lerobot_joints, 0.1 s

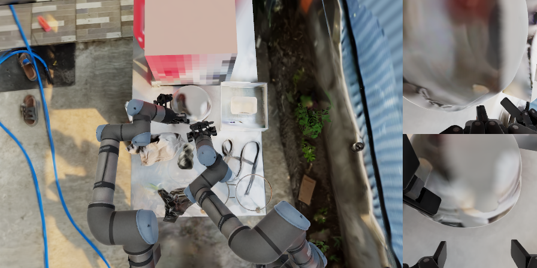R joints -54 -129 -97 -15 72 23, 732 -84 42, 54 2 -84, 12 -99 6, 80. L joints -94 -145 -56 -75 46 2, 770 -22 75, -12 -68 -72, -1 -72 69, 0. Camera 465 -54 1468, 16 -2 -99, -11 -99 0
{"right_j1.pos": -53.8, "right_j2.pos": -129.4, "right_j3.pos": -97.2, "right_j4.pos": -15.0, "right_j5.pos": 72.4, "right_j6.pos": 23.2, "right_grip.pos": 92, "left_j1.pos": -93.9, "left_j2.pos": -145.2, "left_j3.pos": -56.2, "left_j4.pos": -74.6, "left_j5.pos": 46.3, "left_j6.pos": 1.6, "left_grip.pos": 0}

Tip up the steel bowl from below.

{"right_j1.pos": -55.2, "right_j2.pos": -132.0, "right_j3.pos": -94.5, "right_j4.pos": -14.8, "right_j5.pos": 73.0, "right_j6.pos": 21.9, "right_grip.pos": 100, "left_j1.pos": -93.7, "left_j2.pos": -145.0, "left_j3.pos": -53.7, "left_j4.pos": -76.7, "left_j5.pos": 46.4, "left_j6.pos": 1.6, "left_grip.pos": 0}
